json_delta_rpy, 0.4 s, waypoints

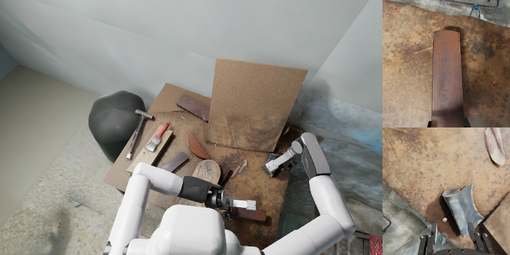R 460 -441 138, 1 0 -100, 86 50 0, 51. L 228 -193 45, -1 -41 -91, -100 7 -2, 51. Camera 18 25 1260, 49 1 -87, 7 -100 2

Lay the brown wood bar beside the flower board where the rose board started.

{"right": {"position": {"x": 0.2, "y": 0.2, "z": 0.2}, "rotation": {"roll": 0.0, "pitch": 0.0, "yaw": 0.1}, "grip": 0.72}, "left": {"position": {"x": -3.4, "y": -0.7, "z": -15.9}, "rotation": {"roll": 0.0, "pitch": 0.9, "yaw": 0.3}, "grip": 0.43}}
